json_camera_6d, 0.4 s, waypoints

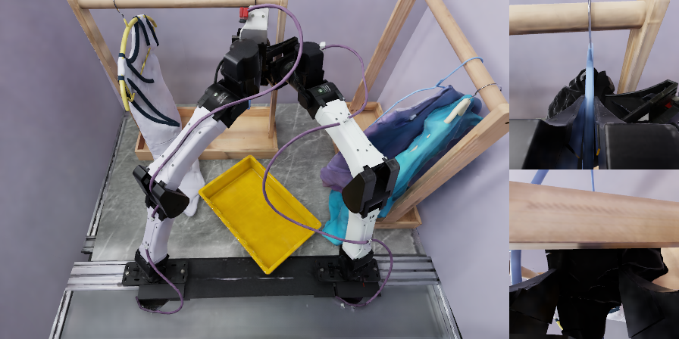R 26 -323 818, -42 -67 61, 26 55 79, 69. L -4 -331 725, 7 -90 44, 100 7 -2, 11. Camera 952, 1 -52 -86
{"right": {"position": [0.026, -0.323, 0.818], "rotation": [0.869, -0.491, 0.058, 0.260, 0.554, 0.791], "gripper": 0.069}, "left": {"position": [-0.004, -0.331, 0.725], "rotation": [0.011, -0.439, -0.899, 0.997, 0.071, -0.023], "gripper": 0.011}}

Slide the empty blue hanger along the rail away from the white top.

{"right": {"position": [0.040, -0.323, 0.813], "rotation": [0.866, -0.498, 0.028, 0.287, 0.543, 0.789], "gripper": 0.070}, "left": {"position": [0.003, -0.327, 0.719], "rotation": [0.018, -0.439, -0.898, 0.996, 0.091, -0.025], "gripper": 0.000}}
